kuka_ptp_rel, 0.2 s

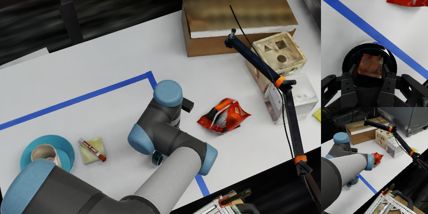R joints -233 -95 136 -131 -90 1, 323 -208 99, 0 0 -100, -81 -58 0, 46. Camera -128 6 1235, 44 -19 -88, -39 -92 0

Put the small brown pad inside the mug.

PTP_REL {A1 0.00, A2 -0.28, A3 -0.18, A4 0.49, A5 0.01, A6 0.01}
GRIP(61.1)
